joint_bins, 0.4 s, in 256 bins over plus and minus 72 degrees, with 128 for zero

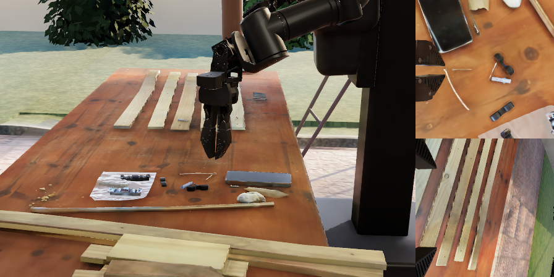R joints 26 -21 -75 -154 1 74 94, 268 -453 255, 75 29 -60, 37 -93 1, 108. L joints 104 86 90 -68 160 42 58, 330 694 55, 4 10 -99, 93 -38 0, 13. Camera 254 2121 516, 6 -96 -29, -100 -7 1

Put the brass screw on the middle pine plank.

128 128 128 128 128 128 128 255 128 130 128 133 127 131 127 32
